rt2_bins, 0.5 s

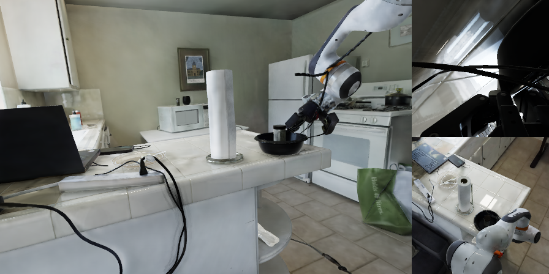R 592 -135 365, 59 60 -55, -32 79 52, 12. Camera 243 692 539, 65 -73 -19, -75 -66 -7

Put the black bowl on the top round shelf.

0 112 96 151 128 128 128 255
